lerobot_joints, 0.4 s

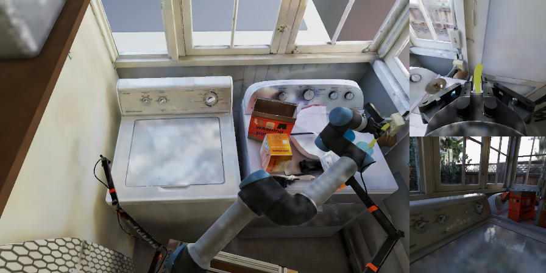R joints -232 -30 30 -148 -116 12, 642 -768 301, 13 -86 -49, -98 -18 5, 18. Camera -60 4 1242, 58 1 -81, 0 -100 -1
{"j1.pos": -231.6, "j2.pos": -29.6, "j3.pos": 30.4, "j4.pos": -148.0, "j5.pos": -115.9, "j6.pos": 12.0, "grip.pos": 22}

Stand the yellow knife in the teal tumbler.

{"j1.pos": -232.2, "j2.pos": -24.3, "j3.pos": 38.3, "j4.pos": -157.6, "j5.pos": -114.4, "j6.pos": 13.5, "grip.pos": 0}
